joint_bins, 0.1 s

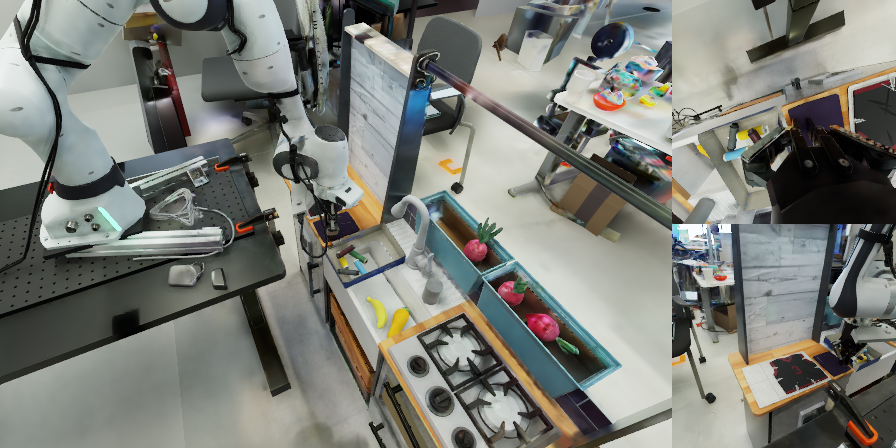R joints -5 52 -5 -118 20 170 -11, 516 -109 22, -1 0 -100, 27 96 0, 17. Camera 272 -754 811, 25 63 -74, 93 -38 0

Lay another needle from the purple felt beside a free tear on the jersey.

128 130 128 130 128 128 128 50
